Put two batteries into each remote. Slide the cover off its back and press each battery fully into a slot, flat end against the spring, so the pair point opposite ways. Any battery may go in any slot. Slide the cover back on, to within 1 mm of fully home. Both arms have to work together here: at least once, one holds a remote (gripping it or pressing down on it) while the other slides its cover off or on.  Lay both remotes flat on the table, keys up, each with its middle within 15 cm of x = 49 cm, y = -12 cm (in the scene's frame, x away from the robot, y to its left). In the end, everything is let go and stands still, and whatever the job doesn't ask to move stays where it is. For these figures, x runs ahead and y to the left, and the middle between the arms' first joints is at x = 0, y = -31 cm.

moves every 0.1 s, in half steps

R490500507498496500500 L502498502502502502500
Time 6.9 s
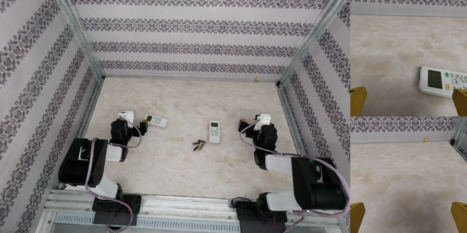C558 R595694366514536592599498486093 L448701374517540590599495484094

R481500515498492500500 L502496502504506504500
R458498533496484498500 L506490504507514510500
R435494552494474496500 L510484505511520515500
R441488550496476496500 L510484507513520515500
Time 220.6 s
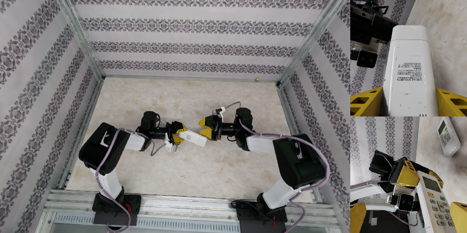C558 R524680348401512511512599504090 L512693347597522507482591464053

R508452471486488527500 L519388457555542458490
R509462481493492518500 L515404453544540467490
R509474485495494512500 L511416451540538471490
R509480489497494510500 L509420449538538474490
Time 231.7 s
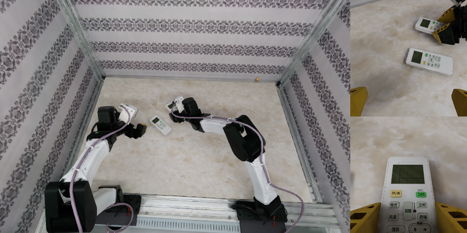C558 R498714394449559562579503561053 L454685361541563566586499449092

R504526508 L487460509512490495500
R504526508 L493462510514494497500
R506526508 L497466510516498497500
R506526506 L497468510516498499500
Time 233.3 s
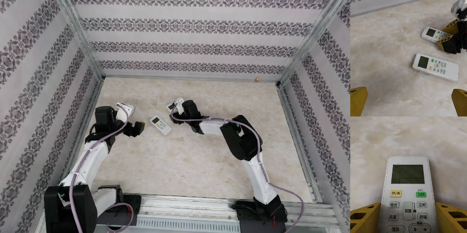C558 R498718395451558565580501560053 L452682362537559572589500454092

L506500498
L504500498
hold
hold
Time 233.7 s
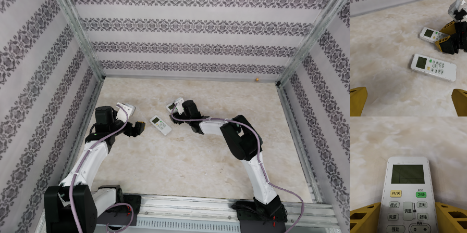C558 R498718395451558565580501560053 L452682362539558571588500453092

hold
hold
hold
R500502500498498498523
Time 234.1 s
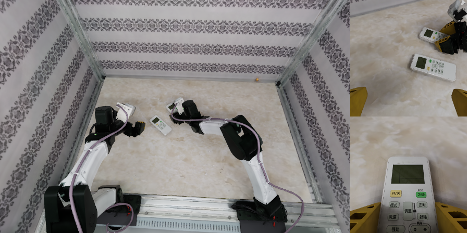C558 R498718395451558565580501560055 L452682362539558571588499452092

R502502500498498498523
R502502500498498498517
R500502498
R500502500
hold
R500496498
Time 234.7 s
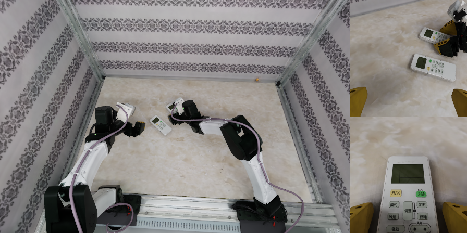C558 R498718395451558565580500560074 L452682362539558571588499453092

R500490500
R500470500
R502452500
R507424492500500500507
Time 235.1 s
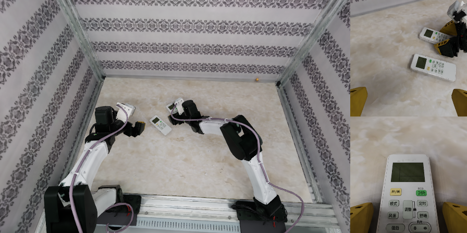C558 R498718394451559564580500560076 L452682362539558571588499453092

R515398483500500502507
R522370473502500504512
R526352466506500506509
R524372470506502506508
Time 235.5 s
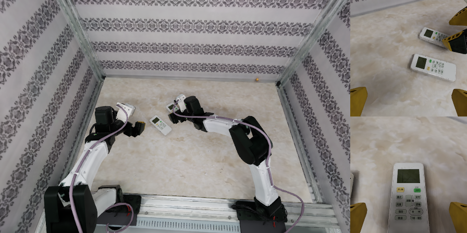C558 R501705391451560564580500560090 L452682362539558571588499453092

R521400477
R517442483
R515468485
R511472487
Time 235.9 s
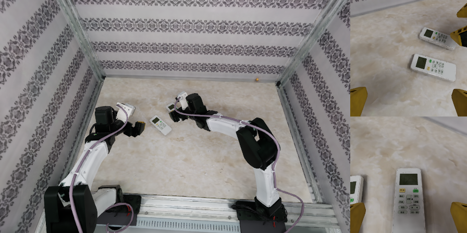C558 R502700389451560564580500560092 L452682362539558571588499453092

R510464493
R506460496
R504460498
R502468500
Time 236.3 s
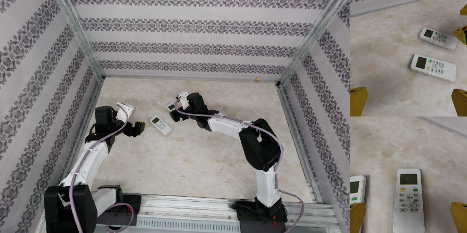C558 R503696388451559564580500560092 L452682362539558571588499453092

R502484500
hold
R500508498
R500506500
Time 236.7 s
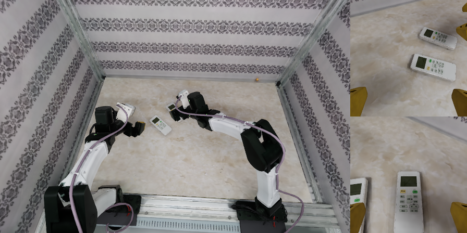C558 R503695388451558565580500560092 L452682362539559571588499453092

hold
hold
hold
hold
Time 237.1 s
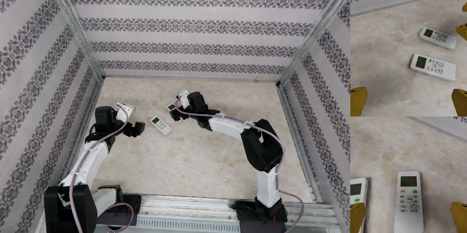C558 R503695388451558565580500560092 L452682362539559571588499453092

hold
hold
hold
hold
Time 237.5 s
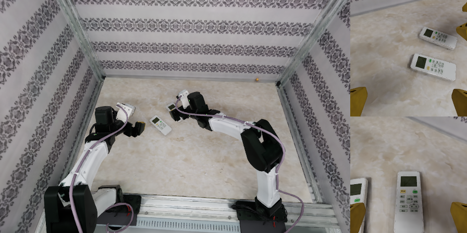C558 R503695388451558565580500560092 L452682362539559571588499453092

hold
hold
hold
hold
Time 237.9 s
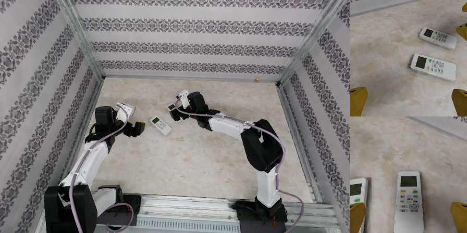C558 R503695388451558565580501560092 L452682362539559571588499453092

done
